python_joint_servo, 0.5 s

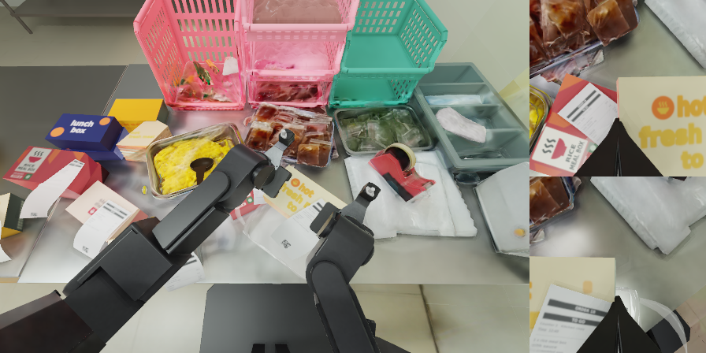R joints 15 -6 27 -116 29 -57 82, 367 -143 142, 43 -25 -87, -61 -79 -7, 0. L joints 17 -12 -44 103 23 7 -77, 480 -3 150, 32 -36 -88, -65 -75 7, 0. Torso joints 0. Base. Camera 218 23 626, 49 0 -87, 1 -100 0
right.servo_j([0.260, -0.112, 0.464, -2.025, 0.504, -0.999, 1.435])
right.gripper.move(0.000)
left.servo_j([0.293, -0.215, -0.765, 1.801, 0.406, 0.127, -1.348])
left.gripper.move(0.000)
torso.move(0.000)
base.move(0.000, 0.000, 0.000)

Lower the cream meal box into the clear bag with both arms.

right.servo_j([0.312, -0.101, 0.562, -2.052, 0.540, -1.063, 1.442])
left.servo_j([0.224, -0.264, -0.780, 1.902, 0.388, 0.187, -1.346])
